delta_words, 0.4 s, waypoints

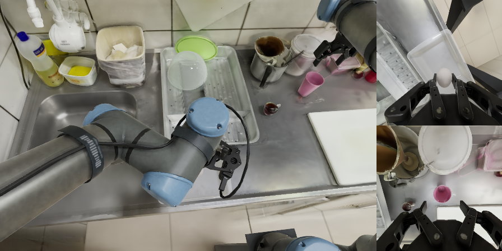R 562 573 608, 0 100 0, 99 0 11, 87. L 53 623 201, 0 100 1, -39 1 -92, 41. Camera 871, 5 87 49, 100 -6 0

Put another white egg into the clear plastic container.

R right 0 open 1 L left 1 down 65 near 1 tipaway 0 close 2
